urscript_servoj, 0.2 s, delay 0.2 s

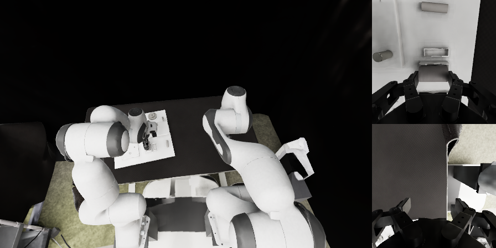R joints -1 -41 1 -155 1 112 44, 323 -249 309, -2 0 -100, -100 0 2, 85. L joints 2 12 -9 -146 3 156 26, 438 188 55, -4 -1 -100, -99 -16 4, 55. Camera -175 -33 1194, 55 -3 -83, -6 -100 -1
servoj([-0.0088, -0.7212, 0.0105, -2.6972, 0.0131, 1.9609, 0.7722]) # right
rq_move(0) # right
servoj([0.0287, 0.2172, -0.1542, -2.5531, 0.0496, 2.7302, 0.4599]) # left
rq_move(91) # left

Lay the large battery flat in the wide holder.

servoj([0.0010, 0.2562, -0.1224, -2.5568, 0.1066, 2.8042, 0.4009]) # left
rq_move(210) # left
